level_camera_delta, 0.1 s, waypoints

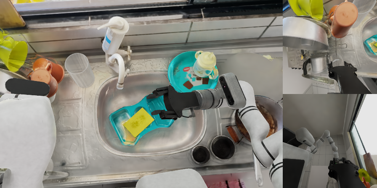R 33 594 186, -84 -49 -24, -26 -3 96, 38. L -332 768 141, -32 95 2, 95 32 -4, 60. Camera 928, 0 94 34, 100 0 0

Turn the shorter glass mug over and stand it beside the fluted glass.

R500500500500500500500 L502493502499500500484
